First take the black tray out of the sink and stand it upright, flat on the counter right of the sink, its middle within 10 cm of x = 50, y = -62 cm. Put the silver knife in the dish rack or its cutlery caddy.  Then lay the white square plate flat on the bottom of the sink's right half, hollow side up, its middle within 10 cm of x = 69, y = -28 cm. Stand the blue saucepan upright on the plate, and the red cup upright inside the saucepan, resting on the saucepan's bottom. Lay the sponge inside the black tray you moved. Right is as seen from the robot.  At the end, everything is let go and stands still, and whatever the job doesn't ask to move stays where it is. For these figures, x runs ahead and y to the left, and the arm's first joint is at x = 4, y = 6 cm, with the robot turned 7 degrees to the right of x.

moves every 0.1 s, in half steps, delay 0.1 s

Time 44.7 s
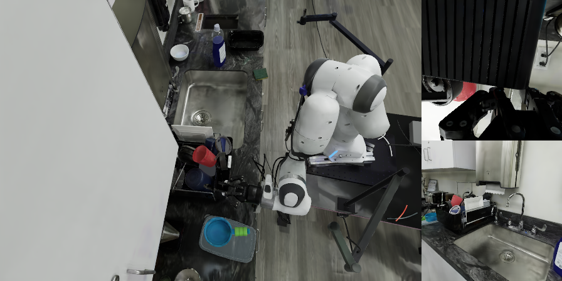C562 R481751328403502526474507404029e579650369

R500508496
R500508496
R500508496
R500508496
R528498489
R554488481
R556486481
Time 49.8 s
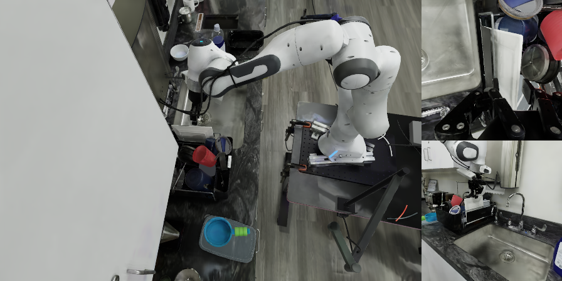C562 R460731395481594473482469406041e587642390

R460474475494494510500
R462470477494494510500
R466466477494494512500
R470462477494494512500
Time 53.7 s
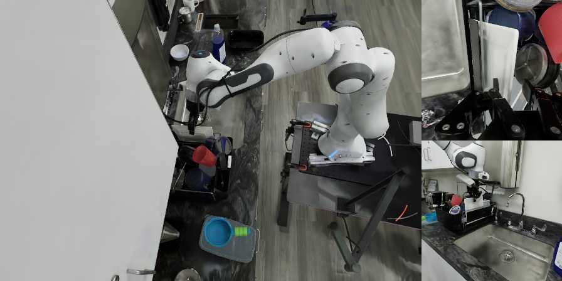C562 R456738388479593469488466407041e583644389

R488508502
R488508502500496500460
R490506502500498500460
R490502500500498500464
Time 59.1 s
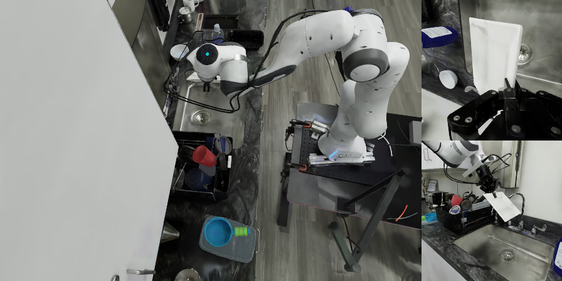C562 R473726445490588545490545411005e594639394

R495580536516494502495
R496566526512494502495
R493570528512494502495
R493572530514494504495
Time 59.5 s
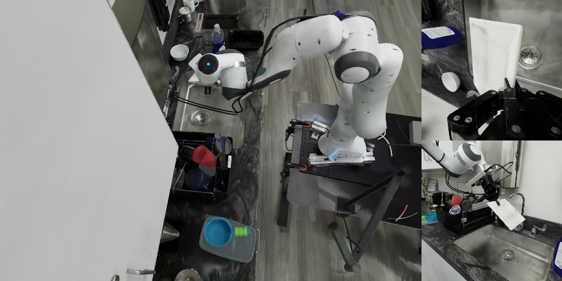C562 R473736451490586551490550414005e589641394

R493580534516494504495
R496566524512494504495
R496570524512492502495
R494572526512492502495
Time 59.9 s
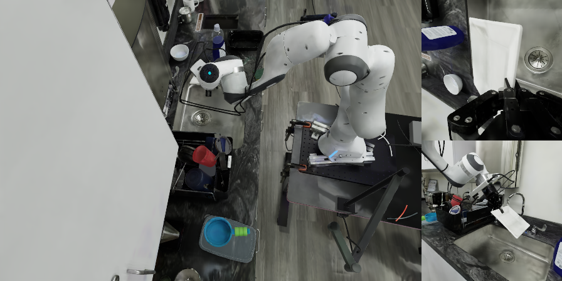C562 R473747458490582556491555417005e584644395

R493578532514492502495
R496566522512494502495
R496570524512494502495e458528489
R494572526512492502495
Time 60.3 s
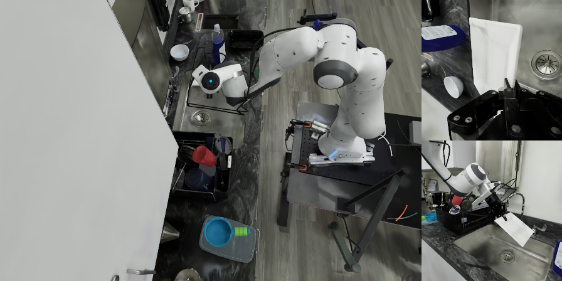C562 R473757464490579560492560420005e578648396

R491578532514492502495
R490562522512492502495
R486566520512492500495
R482566522514492500495
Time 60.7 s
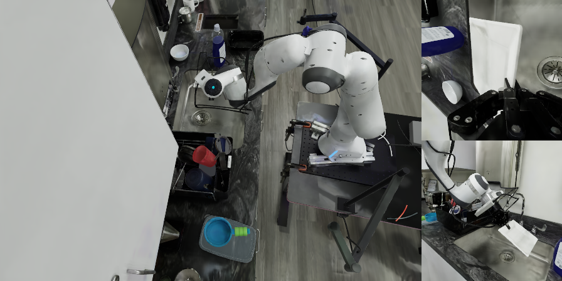C562 R474768470490577564492563423005e571653396

R480574526514492502495
R482560518512494502495
R482568518512494502495
R480572518512492502495
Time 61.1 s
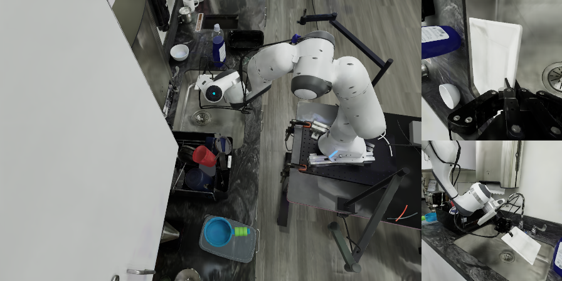C562 R473778475490574567493566426005e564659396

R478580520512492502495
R482566514510492502495
R480570510508492500495
R478574508506492502495
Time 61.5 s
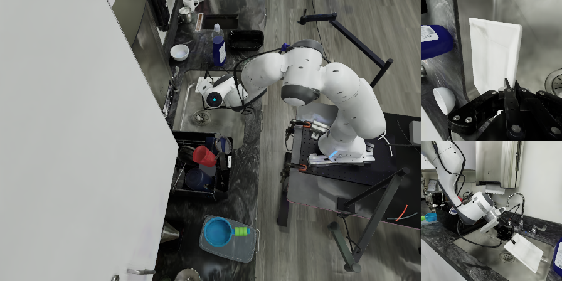C562 R472789479490571569494569428005e558668396

R476584508506494502495
R480568506506494502495
R482572506504494502495
R482570506504494502495
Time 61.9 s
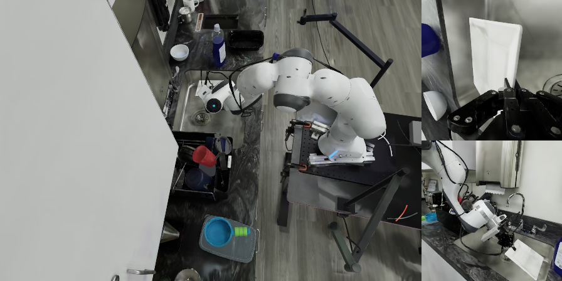C562 R471800481490570570494570429005e552677396

R482566506502494502495
R484560506502494502495
R486550504502494502495
R488542500500494502495
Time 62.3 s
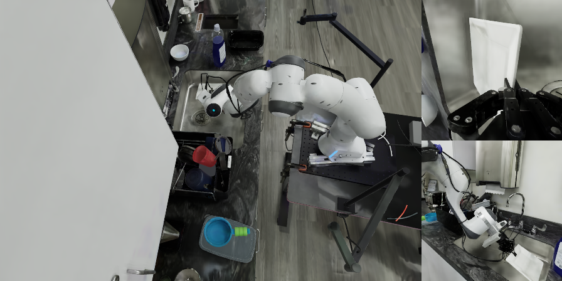C562 R469810482490570571494571430005e549685397

R490534496500494502495
R492528494500494502495
R494526492
R494524492
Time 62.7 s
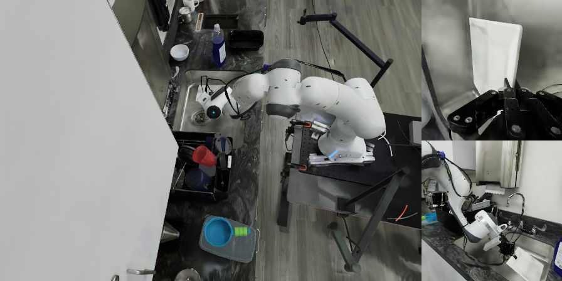C562 R469815483490569571494571430005e547689398

R496522492
R496522492
R498518492
R498512492
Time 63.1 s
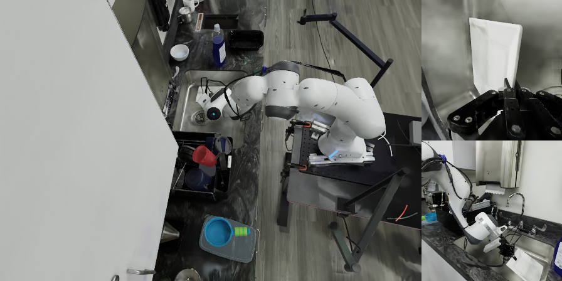C562 R468817483489569571494571430005e546692398

R498508492
R498504492
R498502492
R500502492
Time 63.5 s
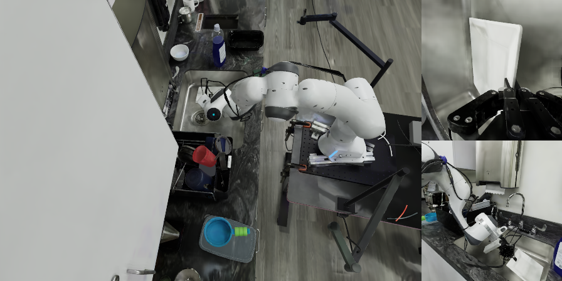C562 R468818483489569571494571430005e546693398

R502502494
R504502496
R506500498
R506498498
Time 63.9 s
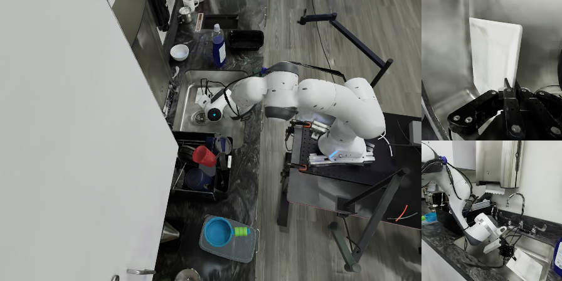C562 R467819482487569571495571430005e546693398

R506498498
R506498496
R504498496
R504496496
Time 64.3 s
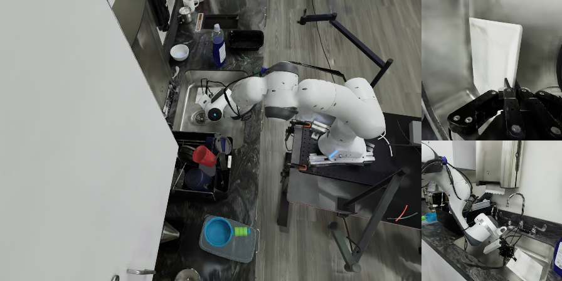C562 R468819482487570571495571430005e546693398

R502496496
R502496496
R500496498
R502496498
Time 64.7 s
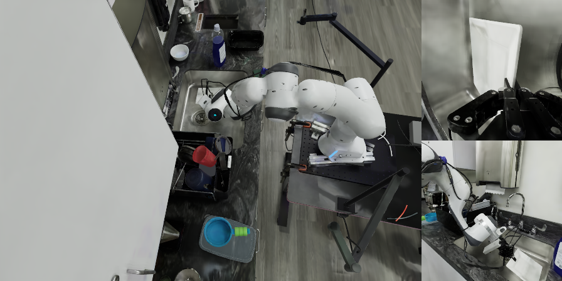C562 R468819482487569571495571430005e546693397

hold
hold
hold
hold
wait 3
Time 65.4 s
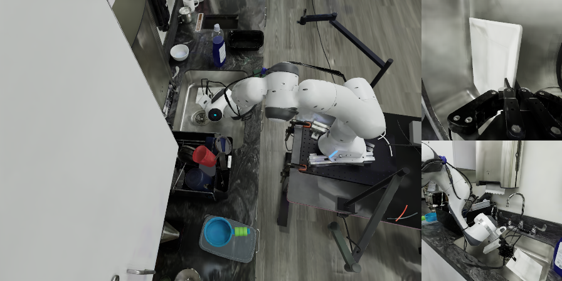C562 R468819482487569571495571430005e546693397

hold
hold
hold
R498510494500500500517
R498516488500500500517
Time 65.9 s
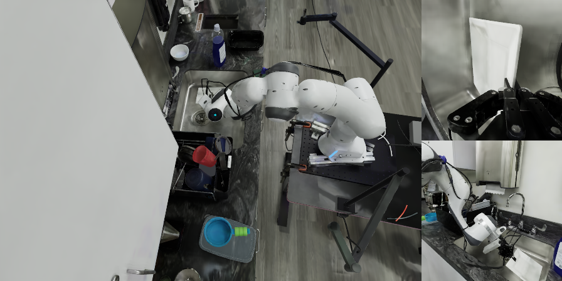C562 R468818482487569571495571430006e546692397

R498524484500500500515
R498532480500500500505
R500540480
R500546480
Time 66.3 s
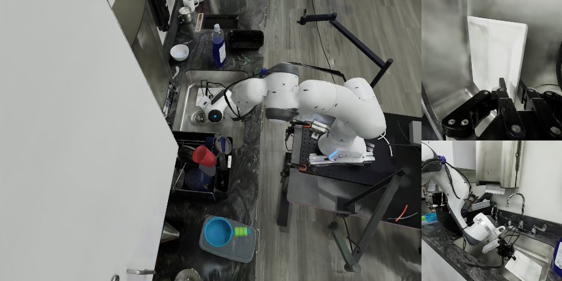C562 R467819480487569571495571430022e546692396

R500544476
R501542470
R499530462
R499520456
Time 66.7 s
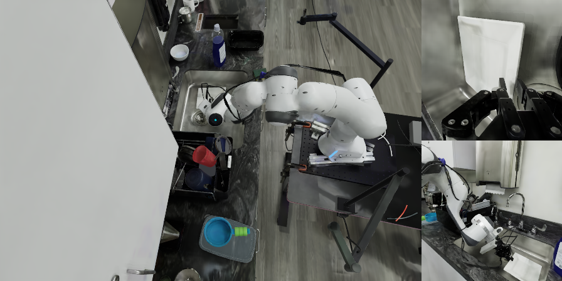C562 R467822475486570570496571429022e545693394

R509474464488502500500
R523432470478504500500
R540392475466504499500
R551368471458502499500
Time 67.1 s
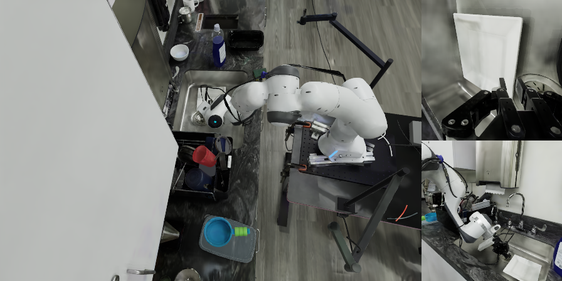C562 R466817471485571569495569428022e548688393

R567370449454498497518
R577378427454494497518
R588396400458490497514
R590410382462488497505
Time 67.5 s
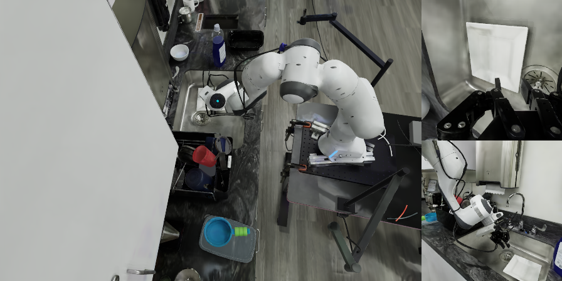C562 R473796466485582555494555417038e560666400

R592420374466488497500
R592422376468488497500
R592420384470488497500
R592416390472490497500
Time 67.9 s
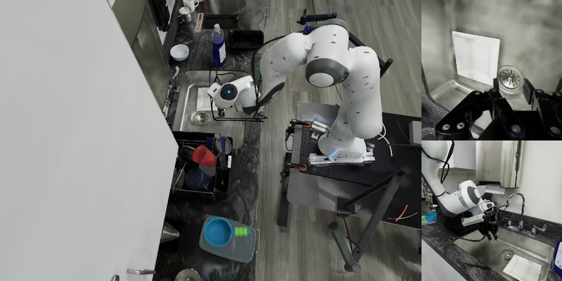C562 R484784448483589541500542409040e577649400

R592412396472490497500
R590410398474490496500
R580420407478490496500
R567430419482490498500
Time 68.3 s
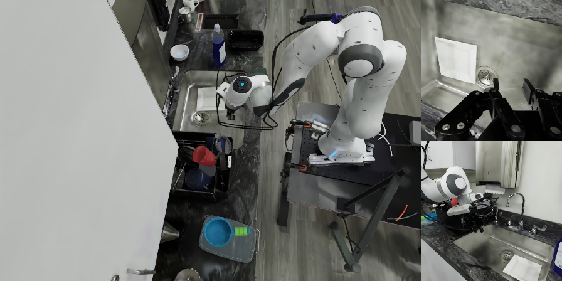C562 R496772431482594528505529405040e596639397

R559440427484490498500
R541458451488492498500
R533462447488492498500
R527464438488490498500
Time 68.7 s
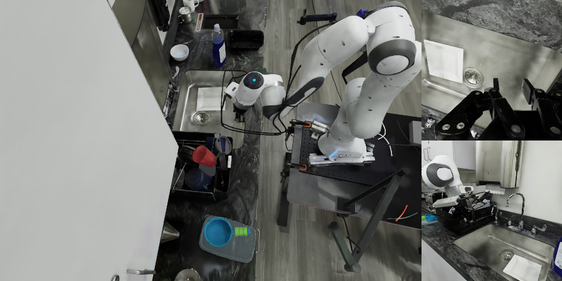C562 R505764420481596521510523403040e611634394

R527462424486488498500
R519466440488492498500
R519466436488490498500
R519466430488488500500
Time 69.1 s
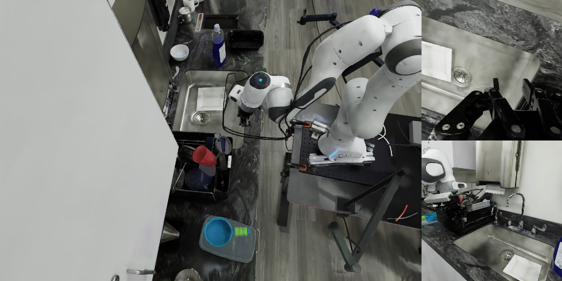C562 R510760410481597515515518403040e620633392

R519466418488486500500
R513470434490488500500
R511472430490488498500
R511472426490486498500
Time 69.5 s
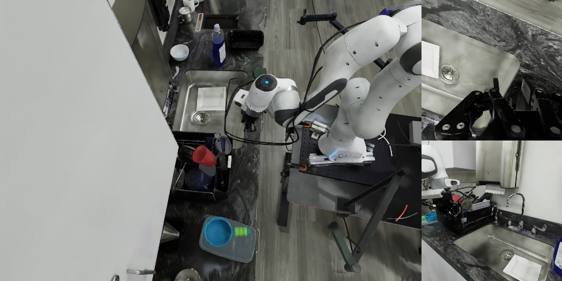C562 R514756400481598510521514403040e627633391

R512474414488484498500
R505478430490486500500
R503478426490486500500
R503480422490484498500
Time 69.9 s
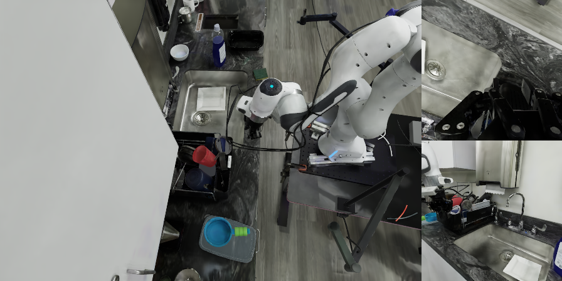C562 R517754389482598506528511405040e632633392

R504480408490482498500
R499482426492486498500
R497484422492486498500
R493484418490484498500
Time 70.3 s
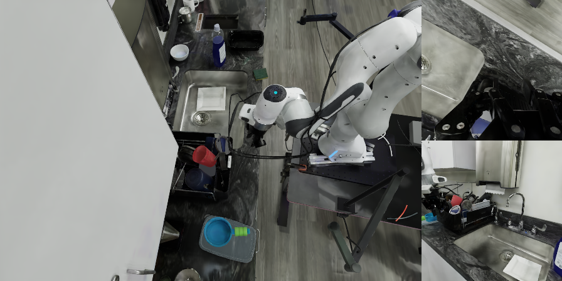C562 R519753378482598502536508407040e634634392

R494484406490482498500
R489484424492486498500e486498486
R485484420492486498500e478498482
R480482414492486498500
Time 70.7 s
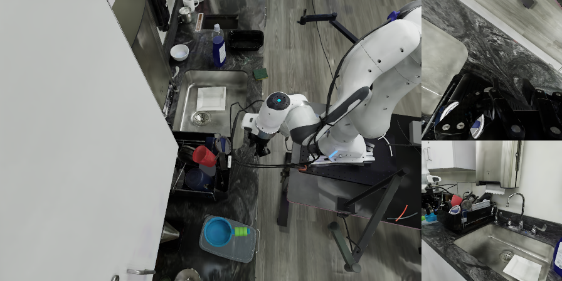C562 R521753366483598498543506410040e635634392

R474482404492484498500
R471484419492488496500
R466490413492488496500
R462494407492488494500
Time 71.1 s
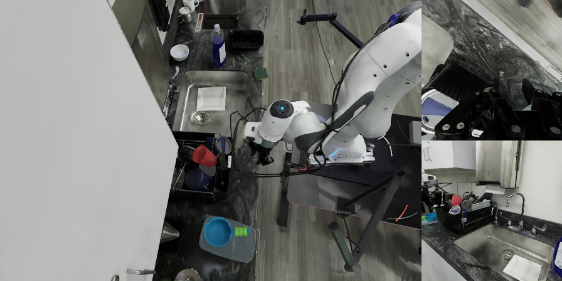C562 R522751355482598496549505413040e634634391

R458496393492486494500
R460496409494488494500
R456498407494490494500
R452500403494490494500
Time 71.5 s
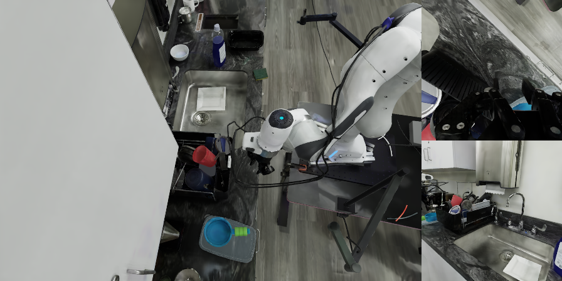C562 R521751345483598494555504416040e629633389

R450500391494490494500
R454502407494494494500
R450504403494496494500
R446504401494496494500
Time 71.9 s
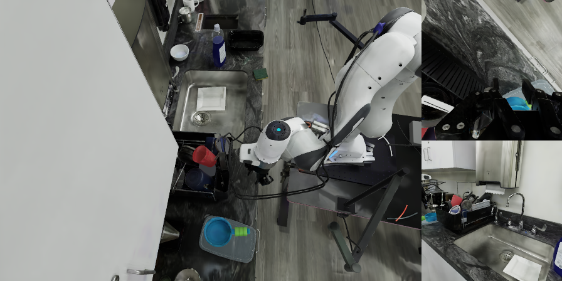C562 R518751334484598493560504420040e623633386

R442504391494494494500
R448504409494496494500
R446506407496496494500
R442508405498496496500
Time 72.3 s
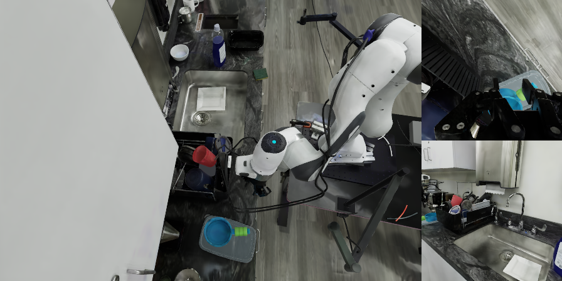C562 R514751322485598490564502423040e615634382

R438508395498494496500
R444508411
R442510409498496496500
R440512407498496496500
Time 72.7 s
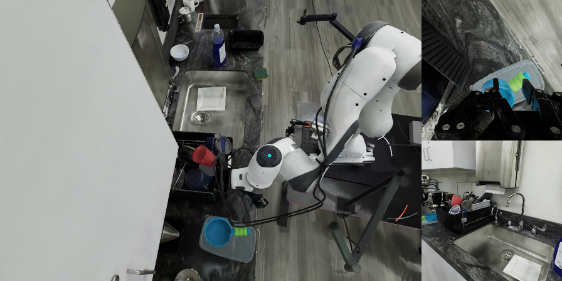C562 R510751311485598490567502426040e608635378

R436510395498494496500
R444510411498496496500
R442514409498496496500
R440518407498496496500
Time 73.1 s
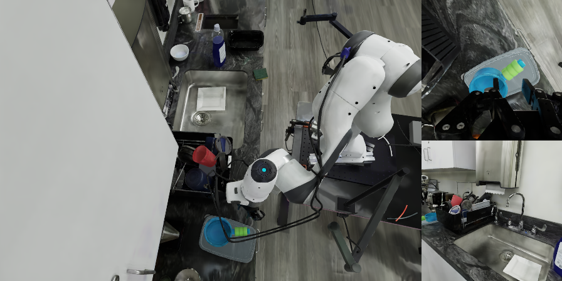C562 R506751300486598489570502429040e601638374

R436518397498496496500
R444518413
R439536419498498494500
R435552423498498496500
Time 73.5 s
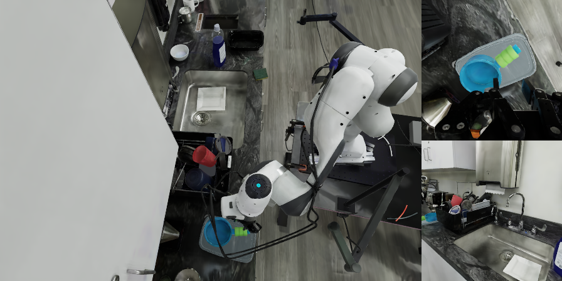C562 R502752289486598488573502431040e593642369

R431564425498498496500
R439558435
R443560451
R449558465
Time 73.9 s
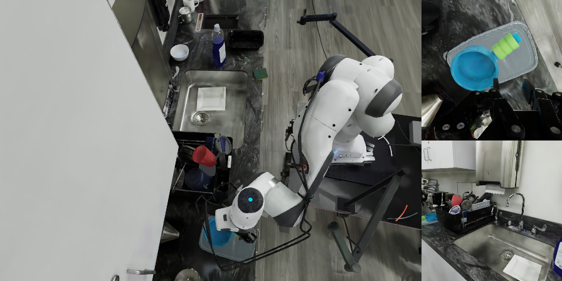C562 R497759282488599488575501434040e586647365

R450554475
R452550477498504500500
R454544479
R456538477
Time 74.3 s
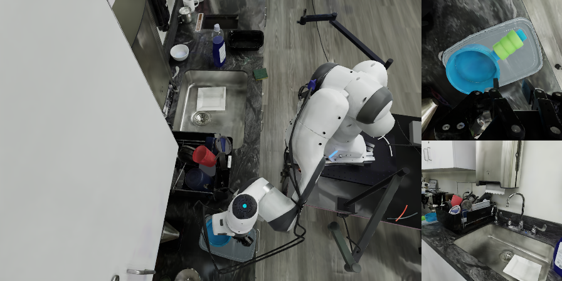C562 R495765281489599489575501434040e581651362

R458536479496504502500
R458534479496504502500
R458534481496504502500
R458534481494504502500
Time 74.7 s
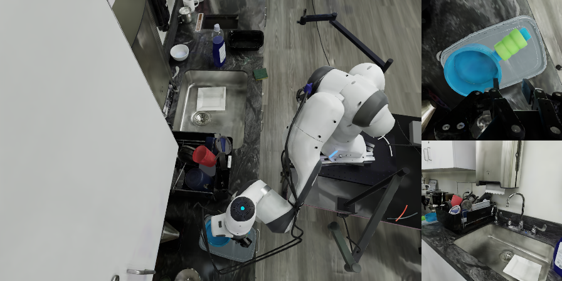C562 R494768280489599490575501434040e579653361

R460528481494504502500
R464524481496504502500
R464518483
R466514483496504502500
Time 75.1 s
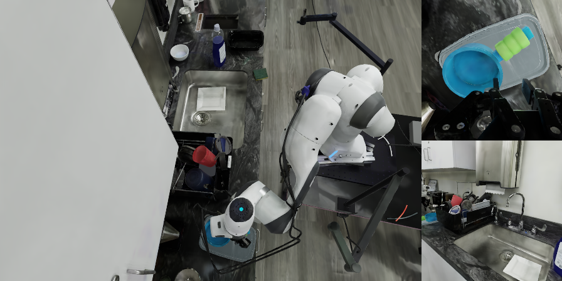C562 R493770280490599489575501434040e578654361

R466514485496504502500
R466514485496504502500
R470514485
R478512488
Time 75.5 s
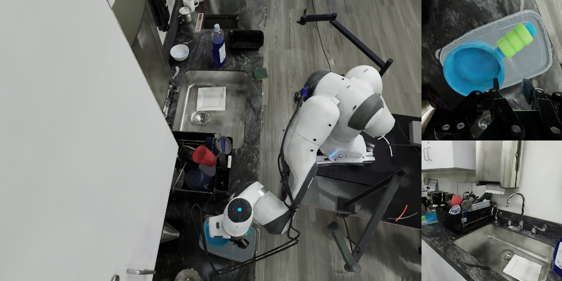C562 R491771279489599489575501434040e577655360

R488506492
R496500496
R500496498
R504494502
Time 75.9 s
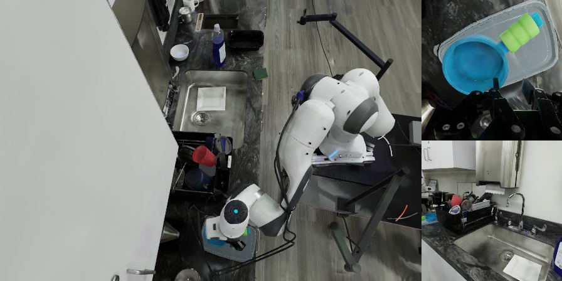C562 R489773277488599488574500433040e575658359

R504496504
R504496506
R504496506
R504496506
R506496506
R506496504
R506496504
R506498504
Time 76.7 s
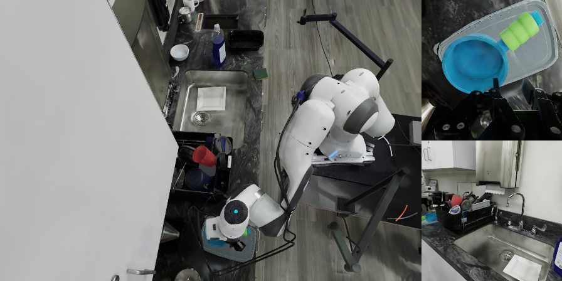C562 R488772277488598487574500433040e575658359

R506500506
R506500506
R506500504
R504500504
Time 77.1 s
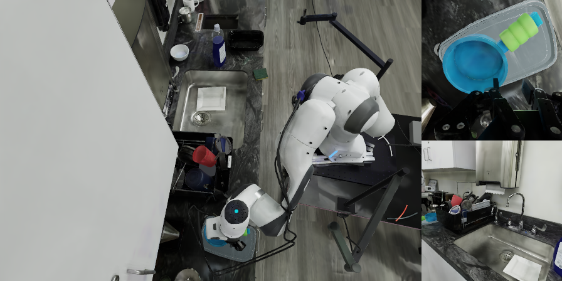C562 R489772277488599487574500433040e575657359

hold
hold
hold
hold
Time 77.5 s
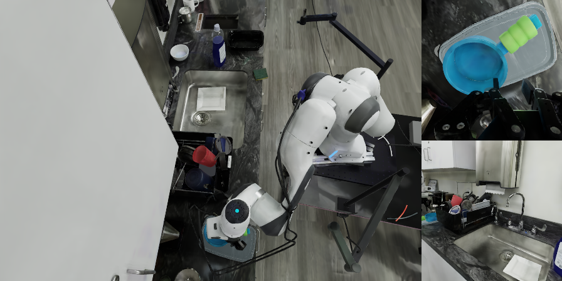C562 R489772278488599488574501433040e575657359

hold
R500518500
R500534502
R500548502
R496554498
R492554494
R490542490
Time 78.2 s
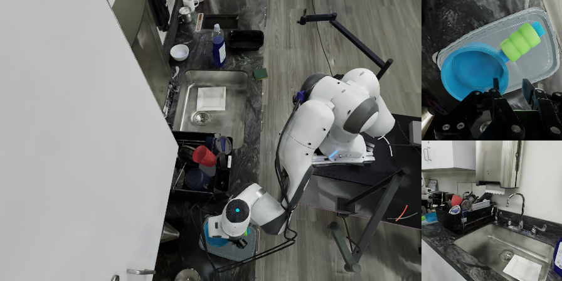C562 R491777280489599488574500433040e575658359

R490536490
R490530488
R490528490
R490530490
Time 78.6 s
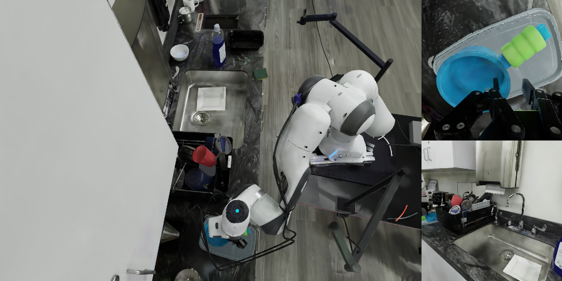C562 R491781280490599488574500433040e573659358

R490532490
R490532490
R490528488
R490522488
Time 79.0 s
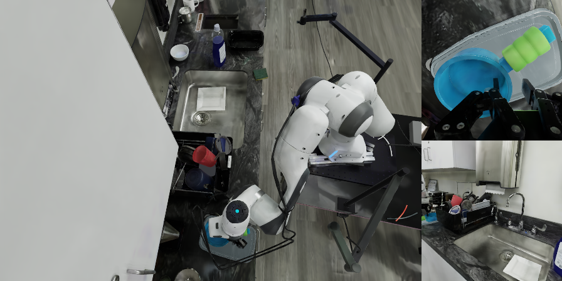C562 R491784280490599488574500433040e572660358

R490516488
R490512488
R490512488
R492510490498500502460
